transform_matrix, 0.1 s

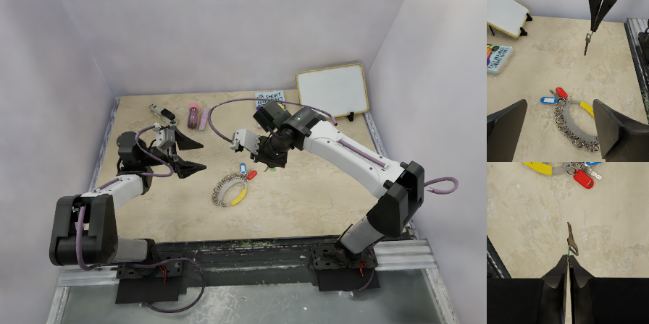R 251 -82 196, 18 33 -93, 98 -18 12, 2. L 284 132 211, 16 -99 -2, -99 -16 1, 74. Camera -149 13 879, 52 -2 -86, -4 -100 -1
right matrix: 0.127 0.976 0.179 0.251 0.928 -0.181 0.325 -0.082 0.350 0.125 -0.929 0.196; gripper: 0.002
left matrix: 0.008 -0.987 0.160 0.284 -0.015 -0.160 -0.987 0.132 1.000 0.005 -0.016 0.211; gripper: 0.074

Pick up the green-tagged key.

right matrix: 0.079 0.979 0.186 0.256 0.914 -0.146 0.379 -0.070 0.398 0.140 -0.907 0.200; gripper: 0.000
left matrix: 0.010 -0.987 0.161 0.283 -0.015 -0.161 -0.987 0.132 1.000 0.008 -0.016 0.211; gripper: 0.075
